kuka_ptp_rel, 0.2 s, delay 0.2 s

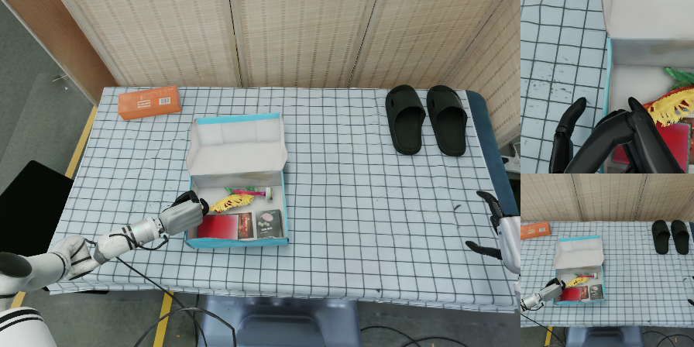R joints 8 -69 -6 -86 -85 103 -9, 325 -423 227, 56 51 -66, 76 0 65, 105, tips -30 65 141, -36 157 141, -34 81 86, -46 80 70, -60 81 56. L joints -38 -79 6 -61 120 65 53, 407 260 78, 42 12 -90, 11 -99 -8, 53, tips 33 86 125, 53 129 140, 45 79 82, 56 80 65, 68 77 50. Camera 144 0 879, 40 7 -91, 3 -100 -6

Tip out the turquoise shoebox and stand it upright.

L: PTP_REL {A1 0.09, A2 0.16, A3 -0.06, A4 -0.30, A5 -0.04, A6 -0.07, A7 0.24}
L: GRIP(0.0)
L: SET_thumb({thumb_x -4.4, thumb_y 3.4, thumb_z -9.3})
L: SET_index({index_x -1.2, index_y -11.8, index_z -5.3})
